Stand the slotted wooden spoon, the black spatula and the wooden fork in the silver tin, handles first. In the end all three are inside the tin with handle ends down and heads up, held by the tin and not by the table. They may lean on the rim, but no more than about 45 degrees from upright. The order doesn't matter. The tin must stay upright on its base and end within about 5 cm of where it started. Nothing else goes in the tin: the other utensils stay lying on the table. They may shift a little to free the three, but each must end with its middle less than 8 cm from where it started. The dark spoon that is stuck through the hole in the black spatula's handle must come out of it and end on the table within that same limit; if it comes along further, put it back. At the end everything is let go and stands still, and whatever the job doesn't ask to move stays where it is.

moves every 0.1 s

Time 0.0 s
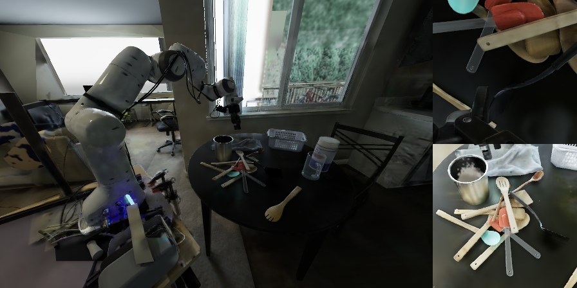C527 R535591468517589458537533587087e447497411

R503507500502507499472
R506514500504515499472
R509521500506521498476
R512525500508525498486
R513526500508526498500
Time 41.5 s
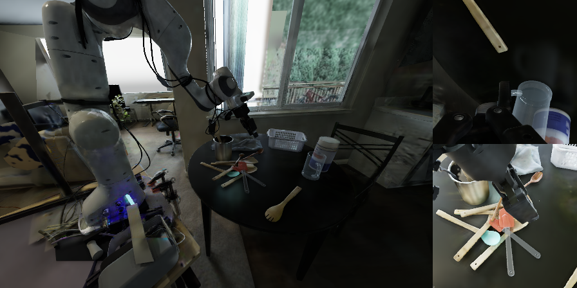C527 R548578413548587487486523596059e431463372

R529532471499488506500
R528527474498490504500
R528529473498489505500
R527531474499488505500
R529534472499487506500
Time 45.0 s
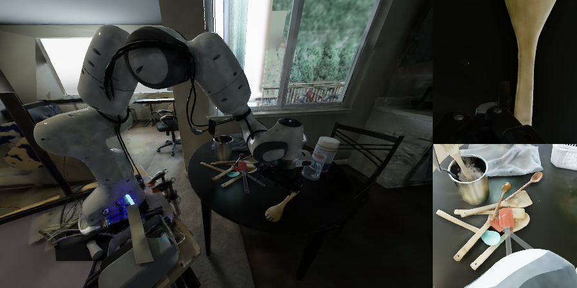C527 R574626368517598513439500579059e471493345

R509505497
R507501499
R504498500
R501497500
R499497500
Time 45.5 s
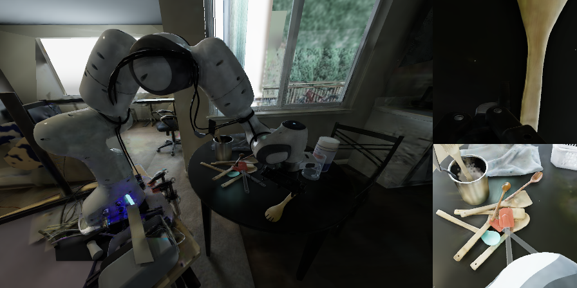C527 R577627368517598513437500578059e472496345

R498498500
R497499500
R497499500
R497499500
R497499500
R497499500
R497499500
R497499500
R497499500
R498498500
R498498500
R499498499
R499498499
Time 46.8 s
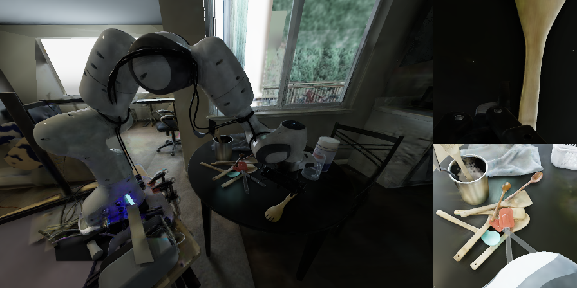C527 R576627368517598513437500578059e472496345

hold
hold
hold
hold
hold
R505515502500500500478
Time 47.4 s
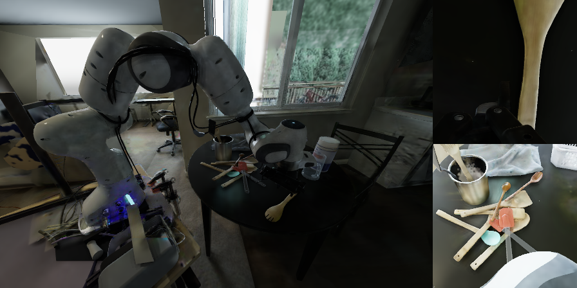C527 R576627368517598513437500578058e472496345

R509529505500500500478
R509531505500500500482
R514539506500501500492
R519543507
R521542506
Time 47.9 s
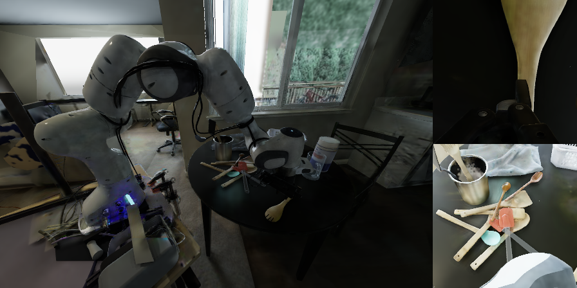C527 R575636369514598514437498578037e475501346

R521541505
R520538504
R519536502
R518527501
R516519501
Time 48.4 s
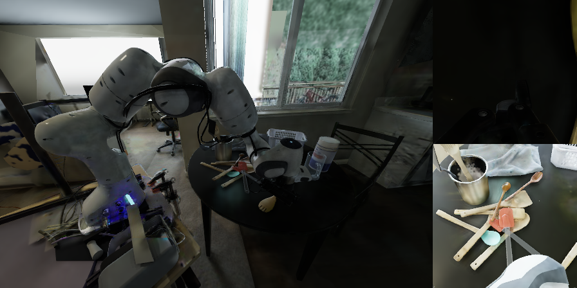C527 R577646371514598514438498578037e478509346

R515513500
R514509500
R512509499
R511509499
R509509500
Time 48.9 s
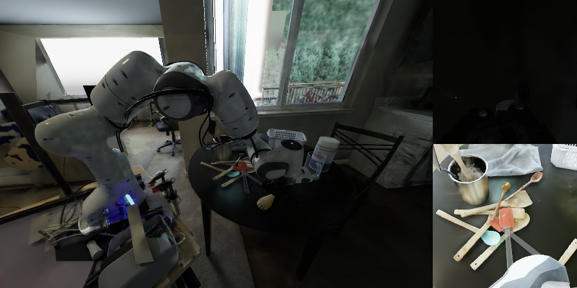C527 R579647371515598514438499578037e479511347

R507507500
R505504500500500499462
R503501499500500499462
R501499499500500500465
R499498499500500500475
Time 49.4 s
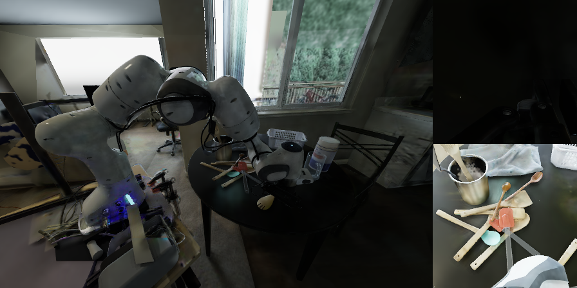C527 R581649371517598513438500578009e480514347

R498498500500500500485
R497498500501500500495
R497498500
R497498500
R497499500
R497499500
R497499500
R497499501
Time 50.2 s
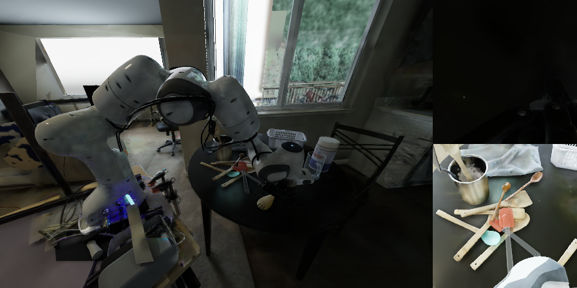C527 R581649370517598513438500579000e480513347

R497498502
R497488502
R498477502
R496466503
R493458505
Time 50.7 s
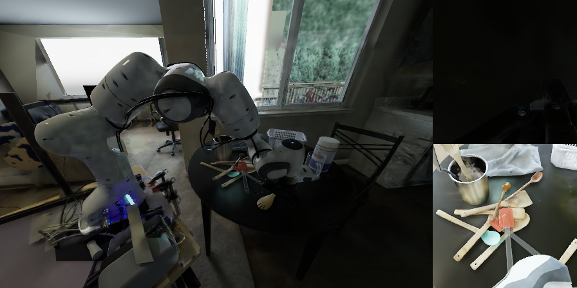C527 R582644371518597515438500579000e479510346

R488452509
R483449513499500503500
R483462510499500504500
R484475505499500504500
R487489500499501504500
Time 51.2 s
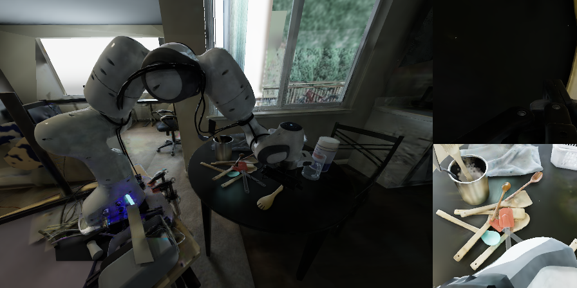C527 R580630375519597515437501578000e475500347

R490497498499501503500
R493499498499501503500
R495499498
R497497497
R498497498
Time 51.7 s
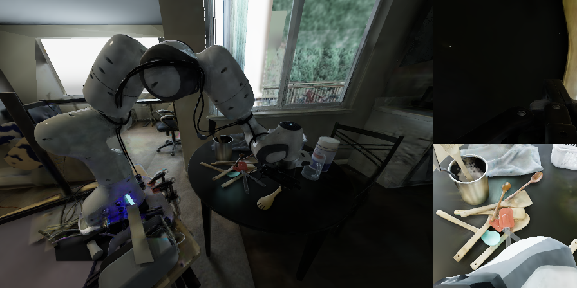C527 R578630375517598514437500578000e474499347

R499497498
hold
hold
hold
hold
